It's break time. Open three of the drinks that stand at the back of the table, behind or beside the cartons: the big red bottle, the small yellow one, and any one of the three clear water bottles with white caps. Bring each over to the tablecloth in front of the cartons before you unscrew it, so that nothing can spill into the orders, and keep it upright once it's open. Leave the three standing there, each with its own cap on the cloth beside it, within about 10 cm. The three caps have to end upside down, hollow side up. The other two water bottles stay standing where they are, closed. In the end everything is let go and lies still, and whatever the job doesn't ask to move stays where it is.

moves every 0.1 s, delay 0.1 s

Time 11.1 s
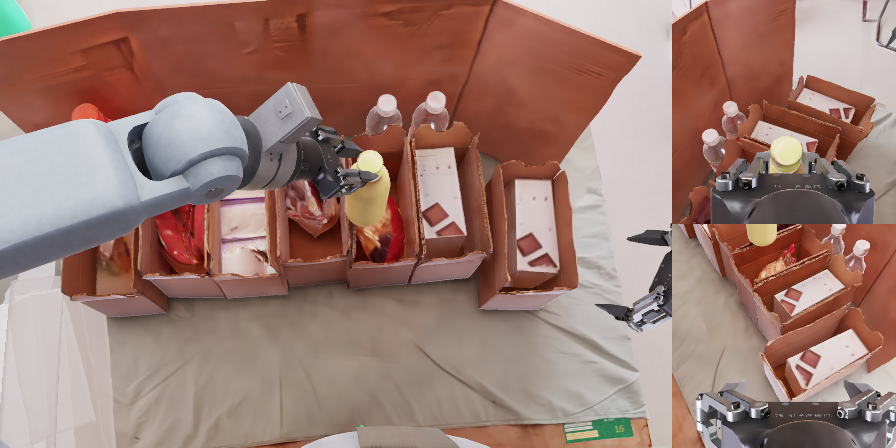C572 R595714304459587529549494587103e650621200 L514695333559576526541500409034e391614275

R500504502497493496460 L526503477500512501490
R501504502497493496463 L526503478500511501490
R500504501497493497482 L527503477500511500490
R500504502497493497493 L528503476500512500490e520485520
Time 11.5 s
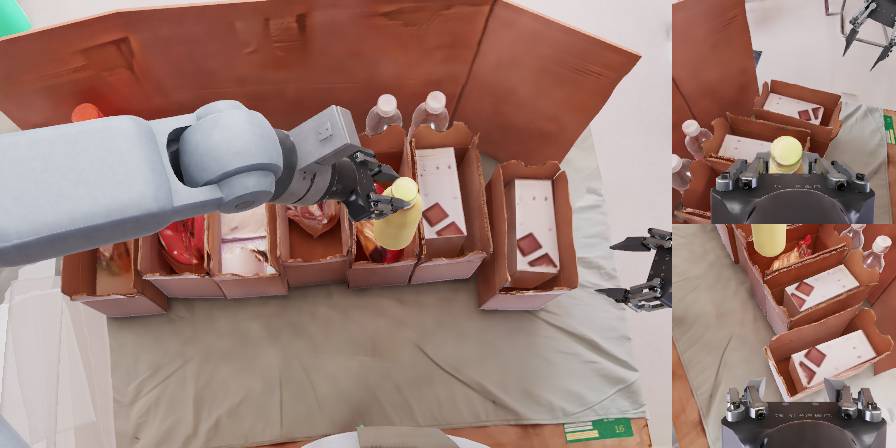C572 R594715305461590521540496592062e652618208 L526695323562576516525500403034e397610282

R500504501497493497500 L526504476499512501490e523482521
R500505501497494496500 L525503478499509501490
R500505502496495496500 L525503481500505500490
R500505501496495496500 L527503479500505500490
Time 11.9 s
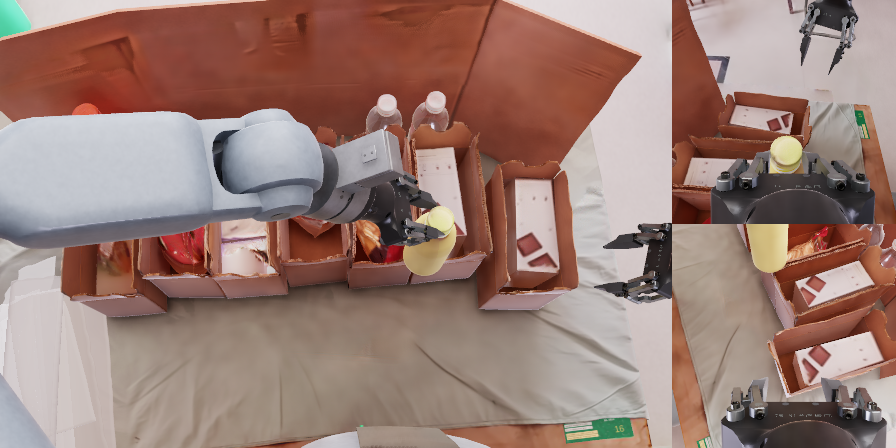C572 R594716305464592512530499595058e653615218 L538695313564576507510501401034e407605290

R500506503497497494500 L528503474499503500490e525492518
R500508503498499492500 L528503475e527490518
R498507503498499492500 L526503476
R496507502497499492500 L526504476
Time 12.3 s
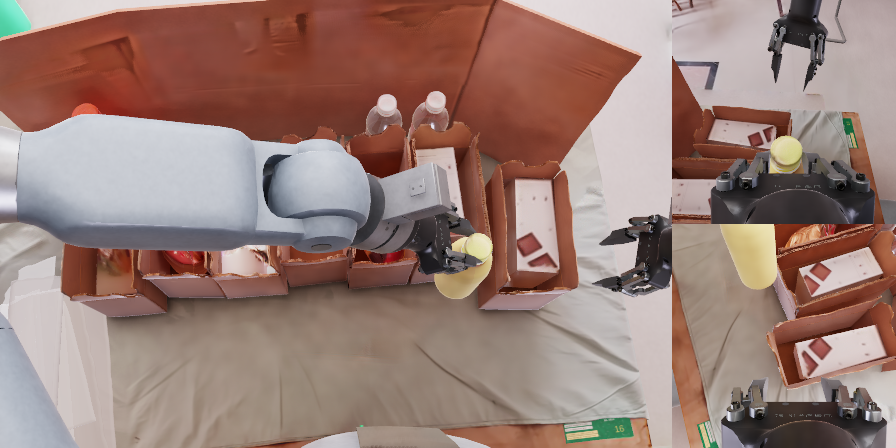C572 R594718307472595509528499596058e652612226 L548696304564576505508500400034e416603296

R496507503498500492500 L527503475
R497507502498500492500 L527503475e533495516
R497508501497499492500 L527506475e536494516
R496507503497499492500 L526510478
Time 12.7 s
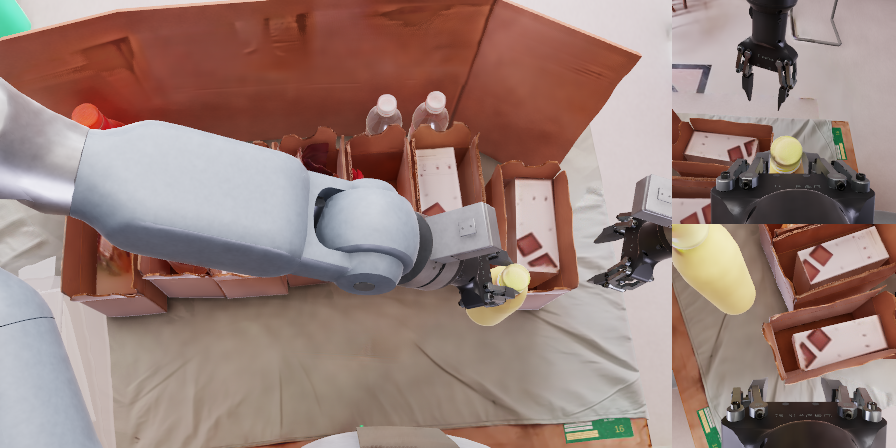C572 R593721309485599505527500596058e650607238 L561696293565576505508500400034e429604302

R497507503498500492500 L525512478
R498507504498500492500 L524518479
R500506504498499491500 L522523483
R503505505498499491500 L518528485
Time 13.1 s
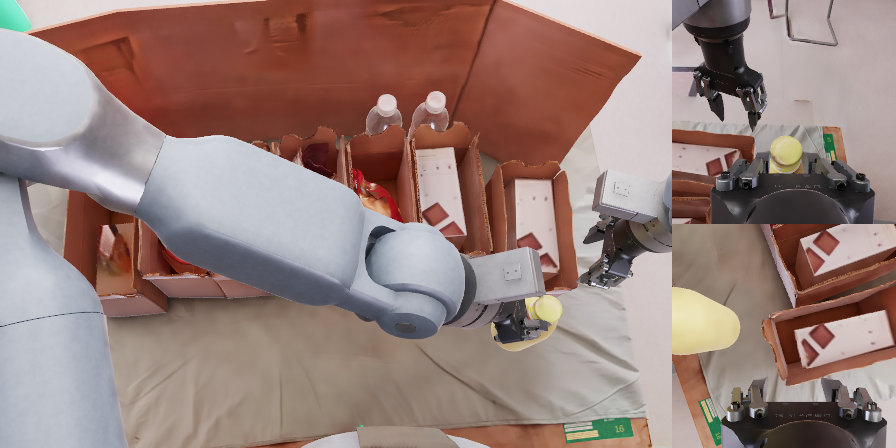C572 R591724310494600501528500596058e646601250 L569701286565576505507500400034e440608306

R503503503499500495500 L513532489
R503501502e487482513 L508536493
R502500500e488482510 L505539496
R503498502 L503539497e503542498
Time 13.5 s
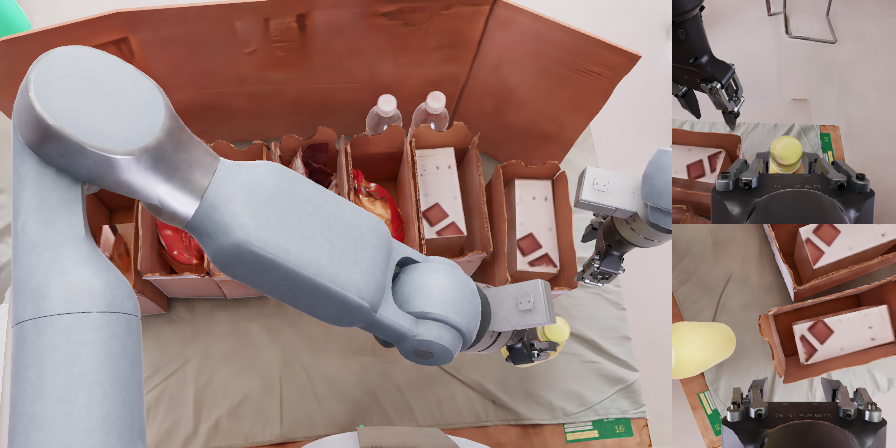C572 R591725310499600500528500596058e639591261 L574713281565576505507500400034e448618308

L501539499e497546495
Re489486508 L500539499
Re485481512 L499539499
R503499502 L499541499e499536492
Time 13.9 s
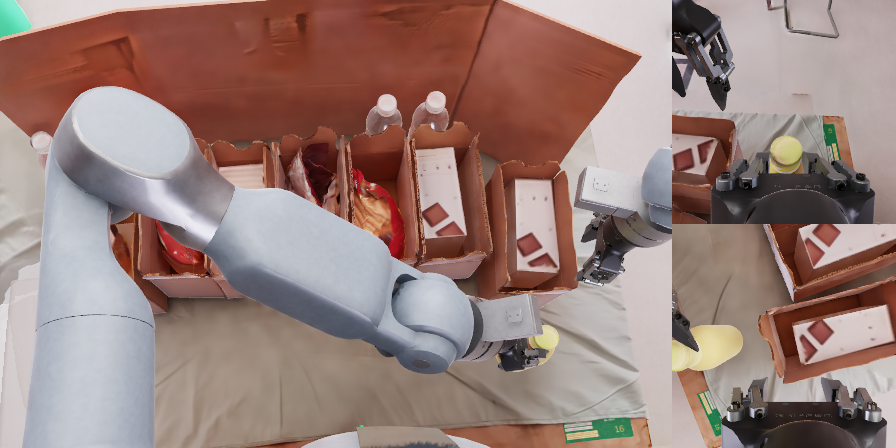C572 R591725310499600500527500596058e636587263 L575728281565576505507500400034e449632307

L499540499e497540489
Re484482511 L499535499
Re479478514 L499528500
R503499502 L499524499
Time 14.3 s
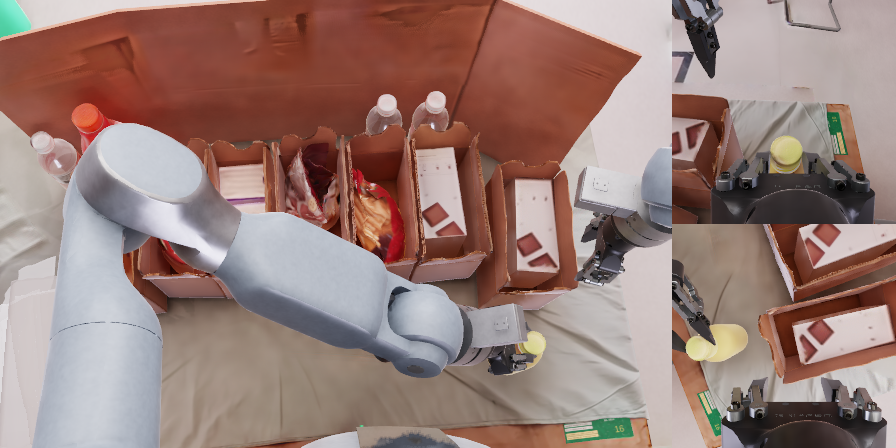C572 R591725310499600500527500596058e633583266 L575741281565576505508500400034e449644304

R501500500 L499521497e496524490
Re481482511 L500518497e494525489
Re476479514 L500516498
R502499501 L500511499
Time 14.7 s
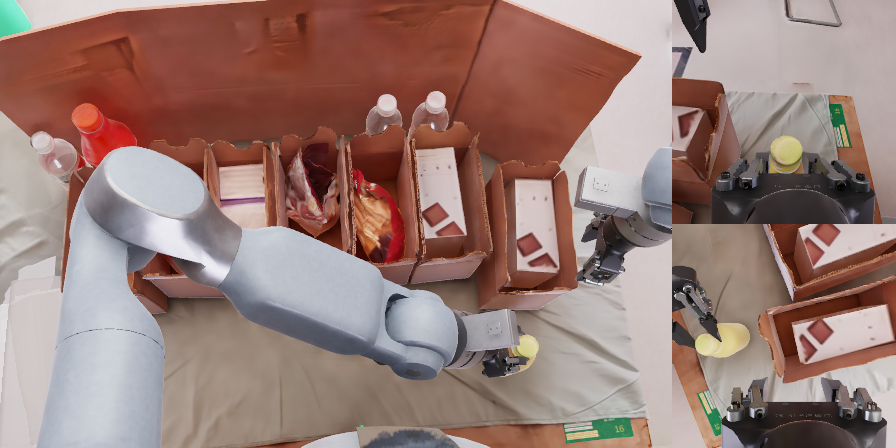C572 R591725310499600500527500596058e628579269 L575749281564577505507500400035e448650302

L500508499
Re486489507 L500506496500501501540e498509495
Re486489507 L500504496500501501540e498509496
L500502497499500500540
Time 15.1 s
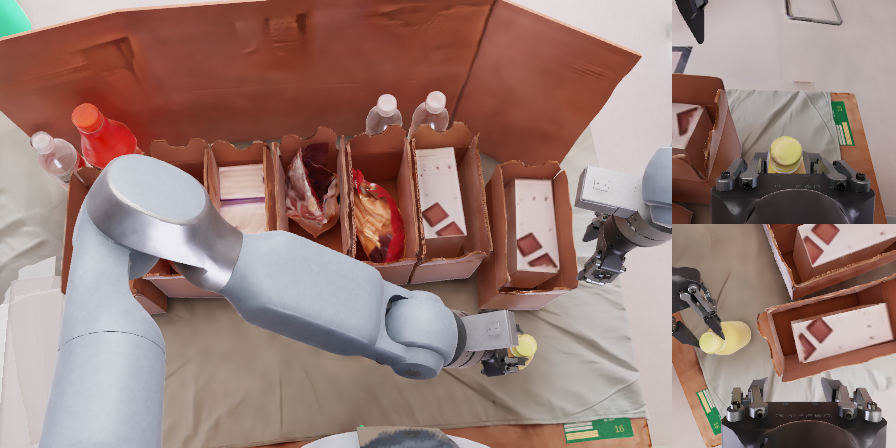C572 R592725311500600500527500596058e625576271 L576750282565576505507501400057e448653300

L497505496499500501523
L497506496500500501509
L497505497
L498503498
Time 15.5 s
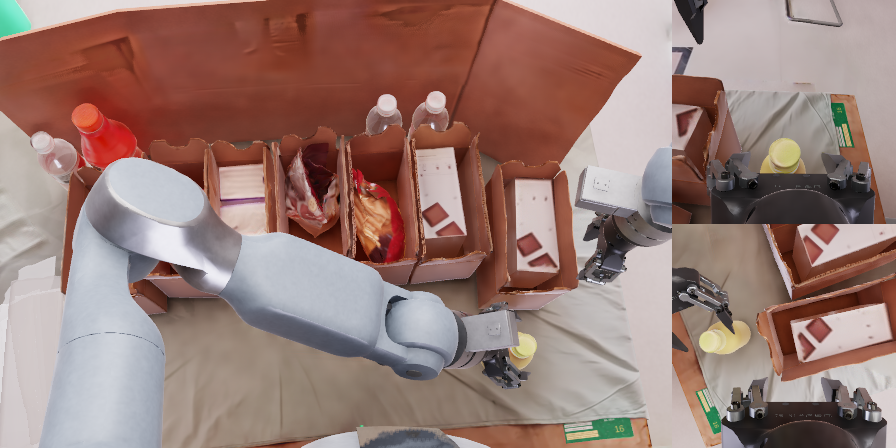C572 R592725311500600500527500596058e624575271 L575750281564576505507500400079e448653300

hold
hold
R496501494 L498507499500500496513
R492503487 L496513499500500492513
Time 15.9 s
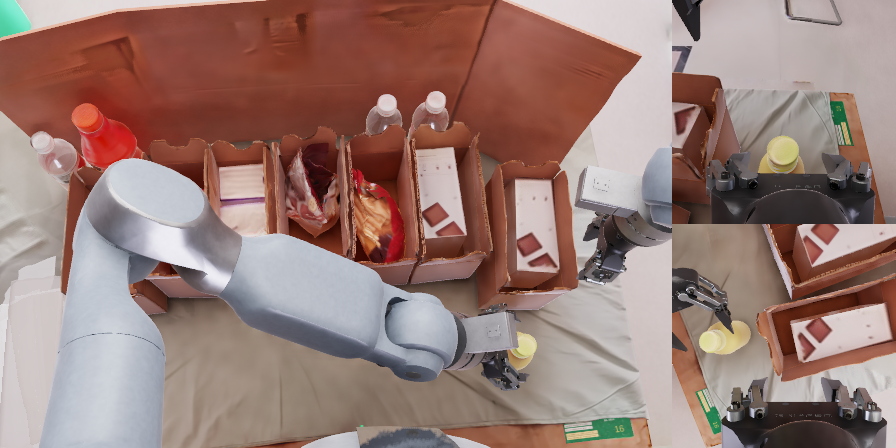C572 R592725310500600500527500596058e623574272 L575751281566575505507500400081e447655299

R487507476 L491525500501500489509
R483509470e490497508 L493529501501500486500e478531475
R480510466e485496512 L494535501500499489500e484536472
R483510466 L498535504500498491500
